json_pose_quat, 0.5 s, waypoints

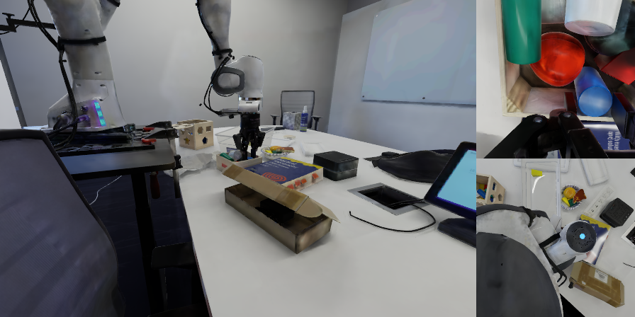R 476 -107 70, -2 -1 -100, 97 24 -2, 36. Camera 143 -812 315, 36 88 -31, 93 -38 0
{"arm": {"position": [0.476, -0.107, 0.070], "rotation": [0.002, -0.616, -0.787, 0.010], "gripper": 0.036}}

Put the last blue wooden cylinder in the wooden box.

{"arm": {"position": [0.477, -0.103, 0.054], "rotation": [0.001, -0.623, -0.782, 0.002], "gripper": 0.037}}
